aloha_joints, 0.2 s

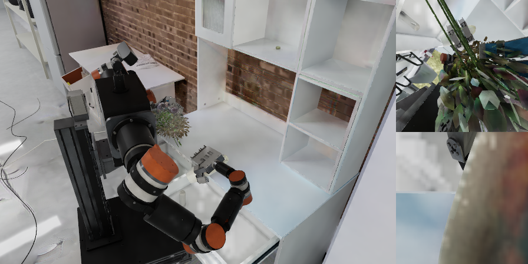R joints 137 -67 37 78 -60 63 -100, 306 -212 42, 33 -8 -94, -33 -94 -4, 3, tips -97 -74 129, -83 -87 116, -57 -100 110, -30 -111 100. L joints -113 -76 11 106 122 -73 -1, 182 81 246, -34 -93 -15, 87 -37 32, 46, tips -100 61 138, -125 156 144, -67 121 128, -39 133 121. Camera -115 -1162 1019, 31 77 -56, 93 -37 0
[-1.966, -1.329, 0.198, 1.844, 2.123, -1.279, -0.012, 0.32, -0.100, 0.061, 0.138, -0.125, 0.156, 0.144, -0.067, 0.121, 0.128, -0.039, 0.133, 0.121, 2.383, -1.169, 0.638, 1.357, -1.050, 1.091, -1.739, 0.02, -0.097, -0.074, 0.129, -0.083, -0.087, 0.116, -0.057, -0.100, 0.110, -0.030, -0.111, 0.100]

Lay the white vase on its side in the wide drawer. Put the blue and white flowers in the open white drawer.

[-1.915, -1.360, 0.251, 1.791, 2.058, -1.219, -0.063, 0.30, -0.100, 0.061, 0.138, -0.125, 0.157, 0.144, -0.067, 0.121, 0.128, -0.039, 0.133, 0.121, 2.325, -1.095, 0.655, 1.336, -0.958, 1.180, -1.662, 0.00, -0.097, -0.074, 0.129, -0.083, -0.087, 0.117, -0.057, -0.100, 0.110, -0.030, -0.110, 0.099]
